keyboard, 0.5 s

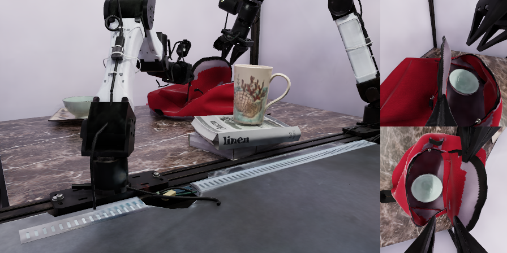R 132 69 1201, -34 90 26, -72 -43 55, 33. L 2 127 1170, 60 26 76, 78 0 -62, 2. Camera 269, 0 25 97, 100 1 0

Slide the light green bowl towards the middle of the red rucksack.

L> r1 x2
